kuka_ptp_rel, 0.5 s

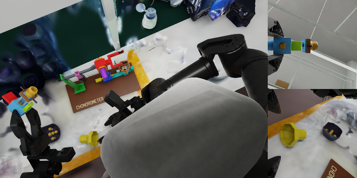R joints -59 -26 113 -110 -101 7 -13, 158 186 66, -12 80 -58, 61 -40 -68, 92. L joints 46 30 16 -105 -51 -26 57, 318 368 288, 85 -12 51, 45 -35 -82, 36. Camera 145 34 873, 19 -7 -98, -34 -94 0

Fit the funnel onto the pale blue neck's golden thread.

R: PTP_REL {A1 2.48, A2 5.31, A3 0.05, A4 6.23, A5 0.38, A6 -0.80, A7 0.64}
R: GRIP(92.1)
L: PTP_REL {A1 0.00, A2 0.06, A3 0.00, A4 0.05, A5 -0.03, A6 -0.03, A7 0.07}
L: GRIP(0.0)
